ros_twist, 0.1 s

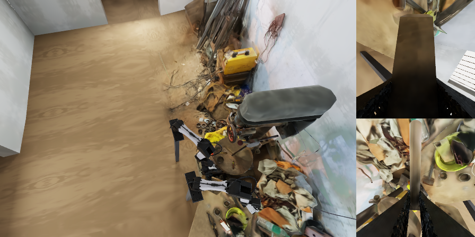R 392 -428 88, 42 -1 -91, -87 -27 -41, 19. L 173 -186 -27, 2 -82 -58, 16 -57 81, 61. Camera -166 -408 1599, 13 48 -87, 96 -27 0

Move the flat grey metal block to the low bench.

right_twist: {linear: {x: 0.000, y: 0.000, z: 0.000}, angular: {x: 0.00, y: 0.00, z: 0.00}}
right_gripper: {position: 0.000}
left_twist: {linear: {x: -0.007, y: -0.041, z: -0.128}, angular: {x: 0.02, y: 0.01, z: 0.23}}
left_gripper: {position: 0.020}
